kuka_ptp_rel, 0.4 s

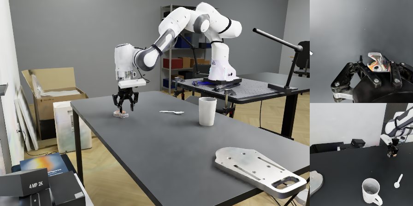R joints 17 69 -19 -66 24 130 87, 732 48 37, -4 0 -100, 100 -7 -4, 59. Camera 1274 1206 417, -51 -82 -26, -85 53 0

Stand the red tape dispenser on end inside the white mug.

PTP_REL {A1 -0.23, A2 1.63, A3 0.19, A4 1.19, A5 0.05, A6 0.56, A7 0.53}
GRIP(58.3)
